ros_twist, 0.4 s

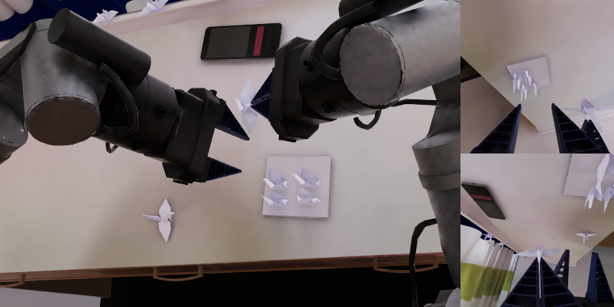R 427 -77 162, 26 63 -73, -96 16 -21, 4. L 368 -40 136, 1 -34 -94, 95 -30 12, 46. Camera 139 -222 726, 35 29 -89, -1 -95 -31

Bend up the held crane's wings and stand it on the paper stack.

right_twist: {linear: {x: -0.001, y: 0.003, z: -0.001}, angular: {x: 0.00, y: 0.00, z: 0.01}}
right_gripper: {position: 0.003}
left_twist: {linear: {x: 0.062, y: 0.033, z: 0.014}, angular: {x: -0.67, y: 0.07, z: 0.22}}
left_gripper: {position: 0.046}
